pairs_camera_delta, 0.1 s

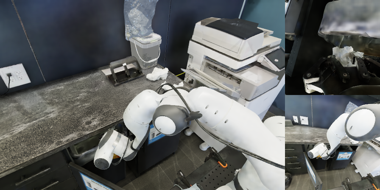R -200 231 1126, -4 -24 97, -97 25 3, 45. Camera 737, 1 -78 -62

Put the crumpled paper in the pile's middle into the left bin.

position x=-23 y=+3 z=+14 rotation rx=+0.5 ry=-3.0 rz=-1.8 grip=-38
